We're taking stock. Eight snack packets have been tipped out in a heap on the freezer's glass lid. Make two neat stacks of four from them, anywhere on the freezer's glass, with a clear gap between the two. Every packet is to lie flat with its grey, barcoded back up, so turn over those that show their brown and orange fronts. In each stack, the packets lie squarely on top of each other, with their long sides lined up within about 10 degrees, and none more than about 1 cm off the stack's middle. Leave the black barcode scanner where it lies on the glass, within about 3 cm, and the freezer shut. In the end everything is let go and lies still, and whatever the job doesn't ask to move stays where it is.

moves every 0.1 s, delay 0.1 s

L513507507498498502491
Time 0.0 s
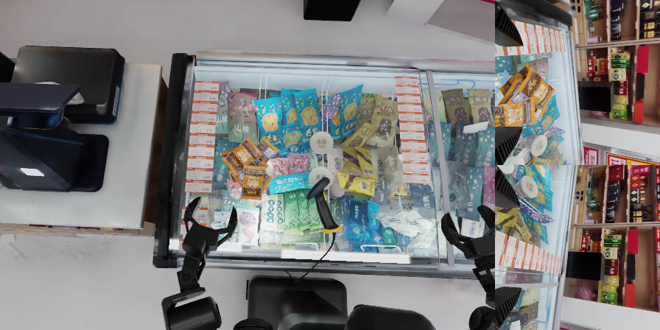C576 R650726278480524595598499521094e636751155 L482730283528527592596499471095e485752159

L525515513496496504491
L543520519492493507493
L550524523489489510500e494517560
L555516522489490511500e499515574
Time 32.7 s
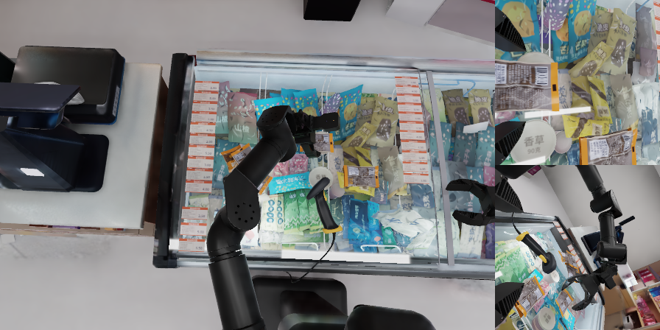C576 R637722280402519511519546587086e694685190 L565769336552585501497503400086e493689262

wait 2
L496486498500498500500
L491472496500497500500
L477463492501492499500
L466464485502487499500
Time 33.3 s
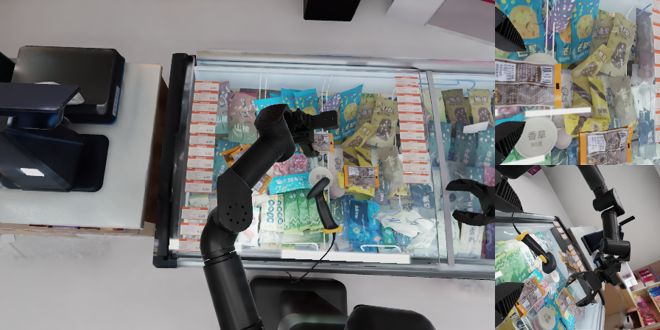C576 R637722280402519511519546587086e694685190 L560761334552585505504503400086e484684259

L453473477502484499500
L449479473502484498500e434495466
L445486471501483499500e438504460
L447489471501482498500
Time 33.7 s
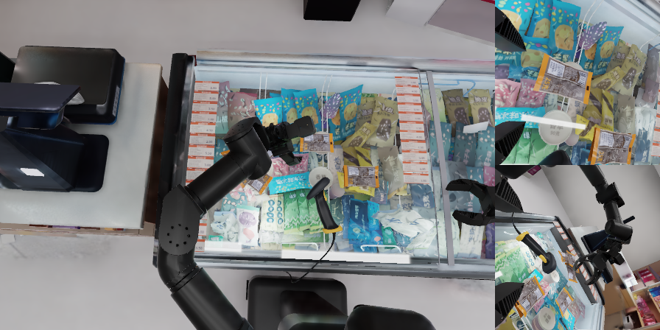C576 R637722280402519511519546587086e694685190 L539753326550585519527505404086e462678249

L447491471501482498500
L444491472502482498500
L447490474502483498500
L449491475502484499500
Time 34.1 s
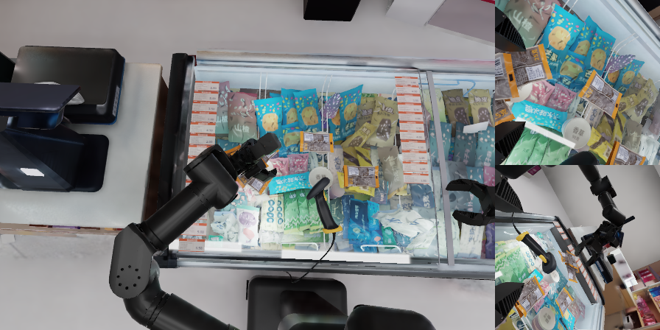C576 R637722280402519511519546587086e694685190 L513750314544583535556506417086e442680228

L465492483502489499500
L478494489501493499500e489508478
L492496495500497500500
L498500498
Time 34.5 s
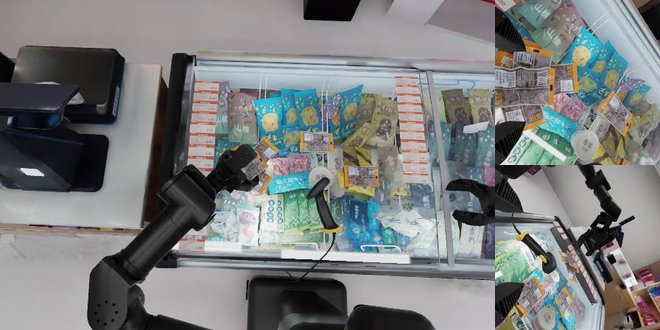C576 R637722280402519511519546587086e694685190 L502747309540582542566507425086e435682217

hold
hold
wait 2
L504509502503500502500
L507518505505499505500
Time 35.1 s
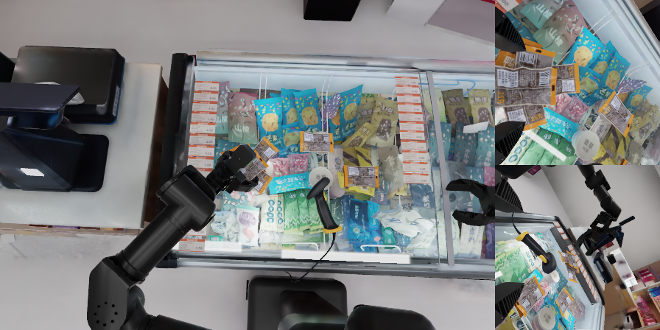C576 R637722280402519511519546587086e694685190 L502748310538581544566509425086e435683217

L509528503503500506500
L509531503503500505500
L505528502502500503500
L503523499
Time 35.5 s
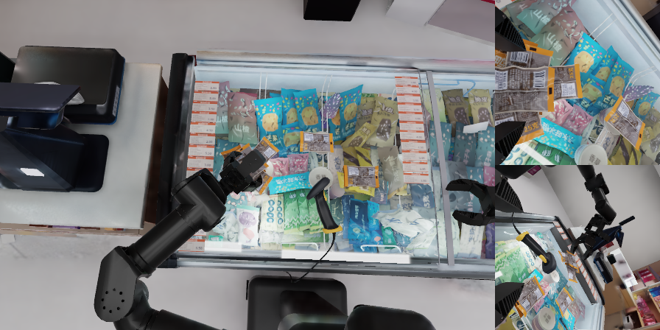C576 R637722280402519511519546587086e694685190 L505759311532582548565518426086e437685220

L500514500
L499508500
L499503501
hold
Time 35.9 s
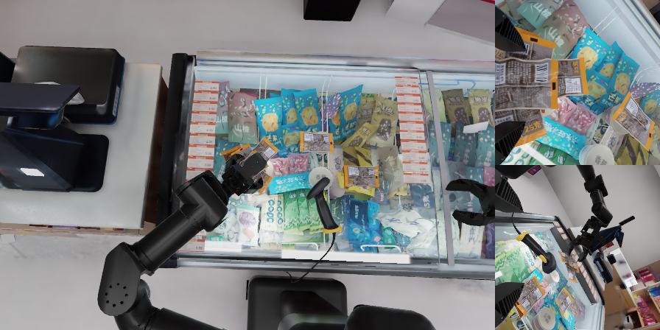C576 R637722280402519511519546587086e694685190 L505763311532582548565518426086e437687221

hold
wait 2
L500501500500500500471
L501501500500500500471
L500500500500500500477
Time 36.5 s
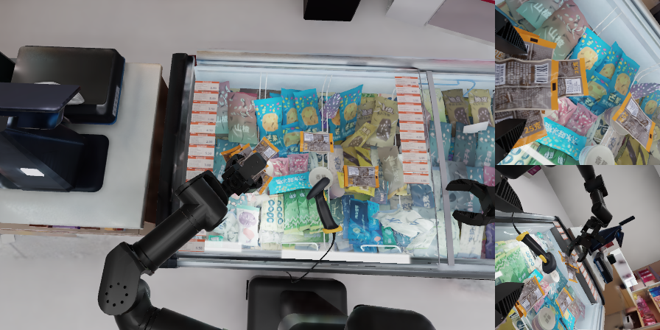C576 R637722280402519511519546587086e694685190 L505763311532582548565518426074e437687221

L500500500500500500490
L500500500500500500491
L500500500500500500491
L501486501500500500491
L503472502500501500490
L517467509500506500490
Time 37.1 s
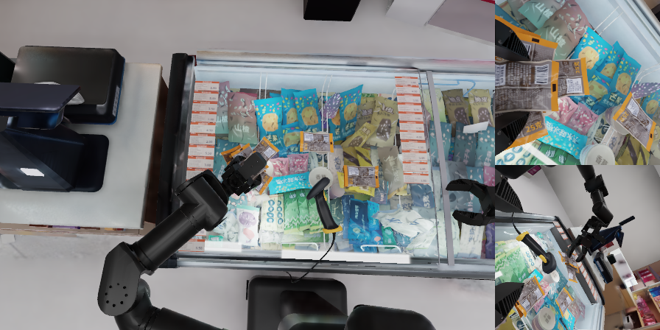C576 R637722280402519511519546587086e694685190 L505759311532582547565517426066e439685224

L530471513498510500490
L544484520497515501490
L551495525497518501490
L556502524495519501490e540504547
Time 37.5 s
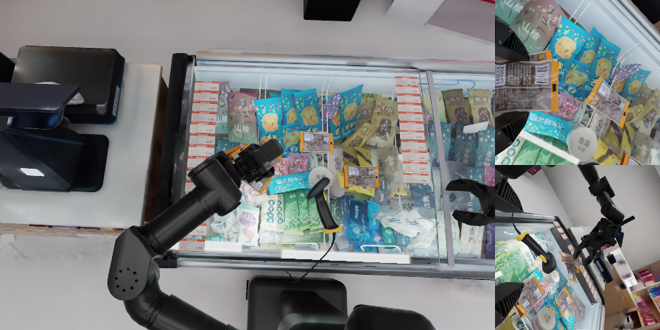C576 R637722280402519511519546587086e694685190 L523752318541584535547513413066e448682236

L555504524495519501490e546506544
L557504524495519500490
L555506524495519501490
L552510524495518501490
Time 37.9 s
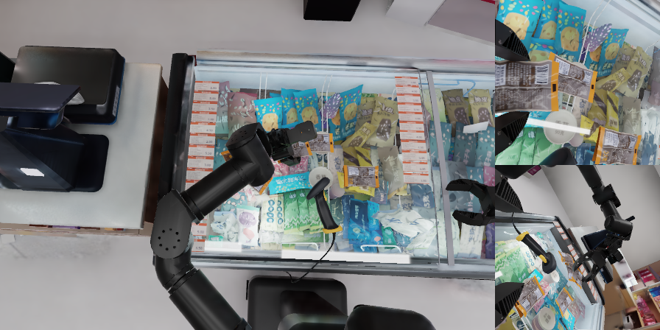C576 R637722280402519511519546587086e694685190 L547754327547587514518506402066e468684253

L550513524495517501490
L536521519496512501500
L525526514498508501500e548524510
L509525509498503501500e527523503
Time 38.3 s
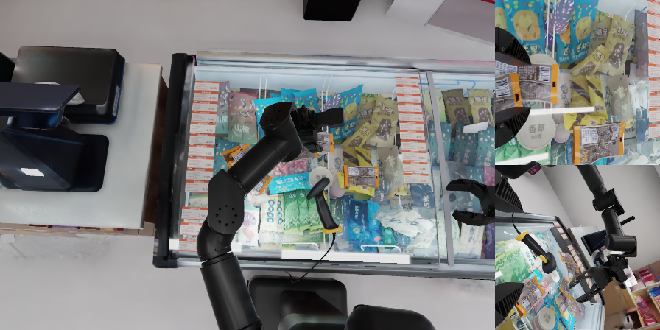C576 R637722280402519511519546587086e694685190 L563761335547588500497502400055e490687262

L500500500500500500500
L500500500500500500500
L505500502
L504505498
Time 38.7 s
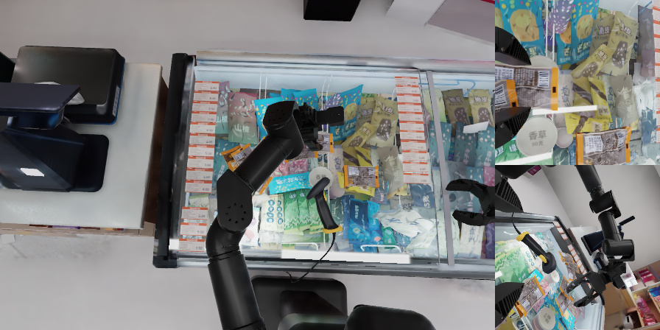C576 R637722280402519511519546587086e694685190 L565763335548588499496501400055e494691262

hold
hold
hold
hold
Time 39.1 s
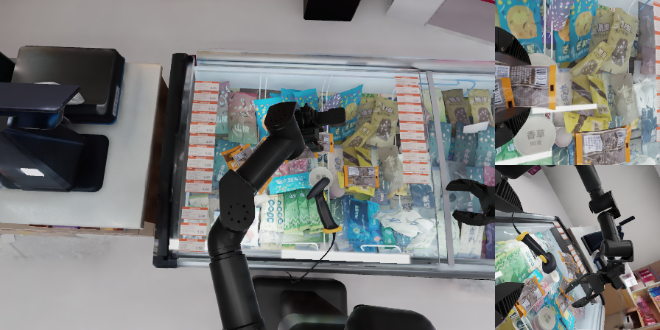C576 R637722280402519511519546587086e694685190 L565763335547588499497500400055e495691262

L500499500500500500530
L500499500500500500530
L500500500500500500523
L500500500500500500509
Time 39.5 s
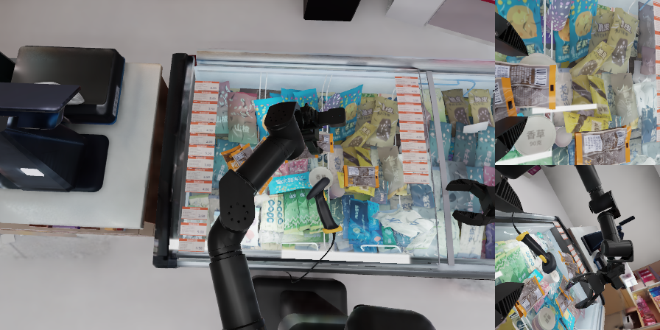C576 R637722280402519511519546587086e694685190 L565763335547588499497500400084e495691262

hold
hold
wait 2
L498489499
L496478498501499500500
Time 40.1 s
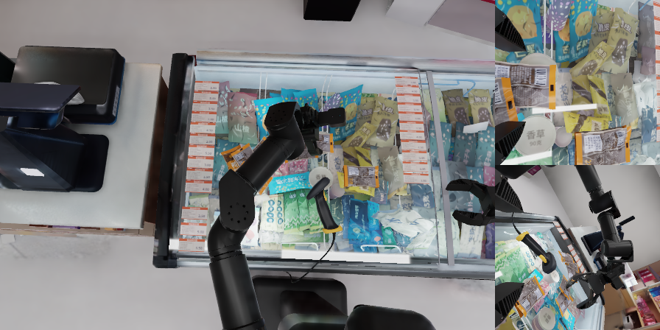C576 R637722280402519511519546587086e694685190 L564763335547588499497500400086e492690262

L484473494502495500500
L475475489503493501500
L466485484504492501500
L465493481504491501500
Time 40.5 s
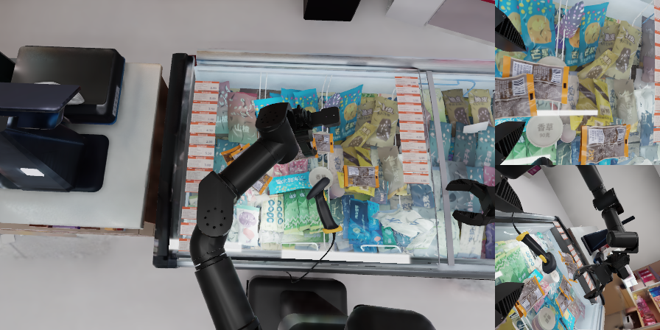C576 R637722280402519511519546587086e694685190 L554753332546588508507505400086e480686259

L473499484502493501500
L485498489502497500500e479506489
L495498494e490506495
L499500498
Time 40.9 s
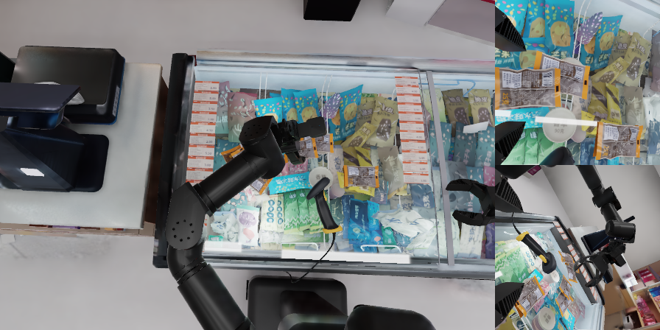C576 R637722280402519511519546587086e694685190 L545753327544589514514508401086e469685254

L502500499
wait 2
L505509500499500495500
L509518501499500490500
L506528501499499489500
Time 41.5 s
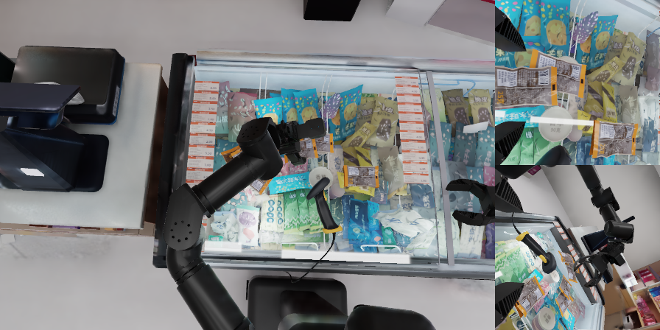C576 R637722280402519511519546587086e694685190 L548756327551585513514507401086e467689253

L506531501499499490500
L503527501499500494500
L500522500
L500513501
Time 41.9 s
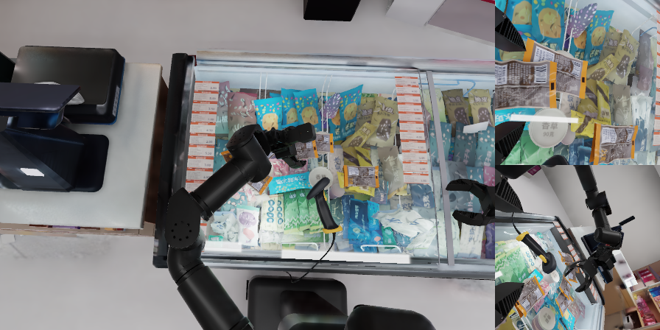C576 R637722280402519511519546587086e694685190 L550766328559580513515505401086e467697252

L501508500
L500503501
hold
hold
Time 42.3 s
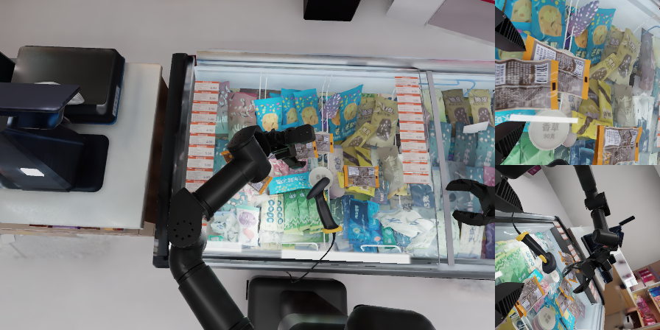C576 R637722280402519511519546587086e694685190 L550768328559580512515504401086e467698252

hold
L500501500500500500471
L500501500500500500471
L500501500500500500476
L500500500500500500490
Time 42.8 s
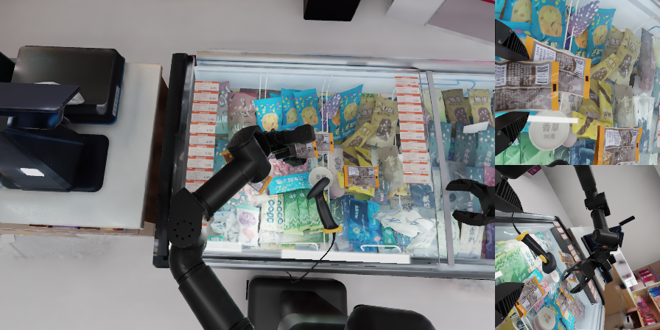C576 R637722280402519511519546587086e694685190 L550768328559580512515504401066e467698252

L500500500500500500492
L500500500500500500492
L502491501500501501492
L504481502
L515478510499505503490
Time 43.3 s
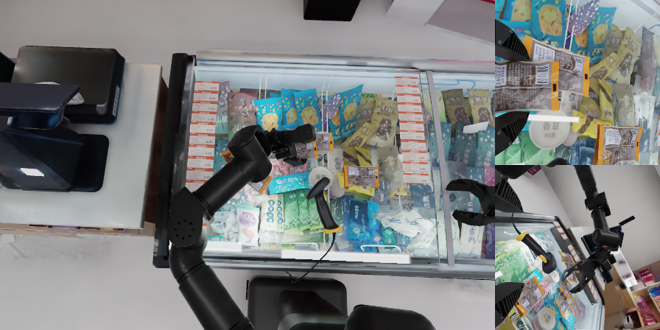C576 R637722280402519511519546587086e694685190 L550765328558581512514504401066e471696254

L525481515497509506490
L531492518498510507490
L528501520498510507490
L516511513498506505490
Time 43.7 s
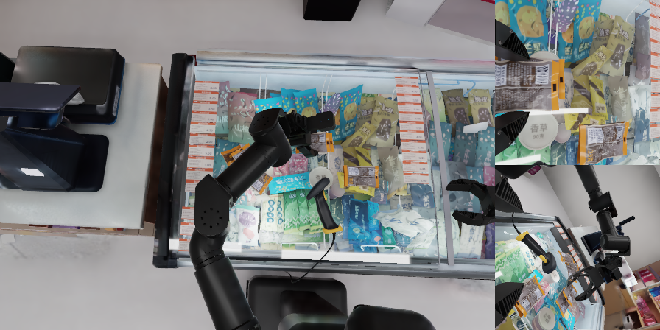C576 R637722280402519511519546587086e694685190 L562762333551586499498500400066e486693260

L506515509500502503490
L499513504
L501508500
L500502500
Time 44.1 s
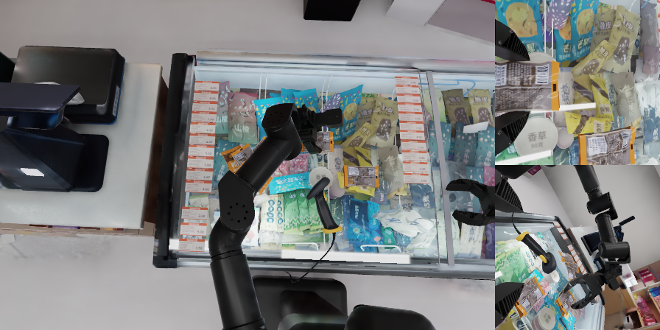C576 R637722280402519511519546587086e694685190 L564767336549587498496500400066e496694262

hold
hold
hold
L500500500500499499521
L500500500500499499521
